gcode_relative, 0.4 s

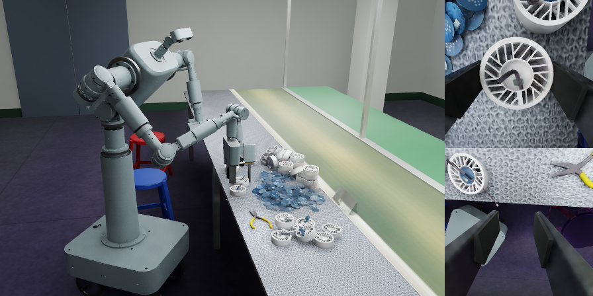R 481 -139 135, 0 0 -100, 52 -85 0, 43. L 459 80 26, 15 -23 -96, -88 -47 -2, 75. Camera 999 -1675 866, -32 88 -34, 94 34 0

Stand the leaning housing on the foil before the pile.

T1 G91 G1 X0.0 Y0.0 Z0.0 A0.0 B0.0 C0.0 S43.0
T2 G91 G1 X0.9 Y-0.3 Z-2.2 A0.0 B0.0 C0.0 S61.9
